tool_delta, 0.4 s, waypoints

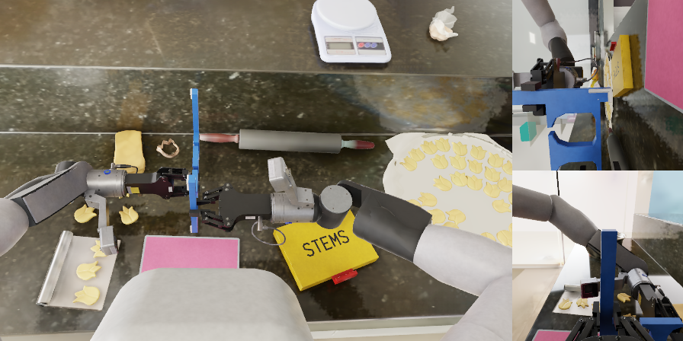R -49 679 379, -100 1 -6, -6 0 100, 15. L -65 753 478, 100 0 7, 0 100 0, 34. Camera 846, 7 82 57, 100 -9 0

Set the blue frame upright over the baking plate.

R491490493509490490485 L509494436488487484501
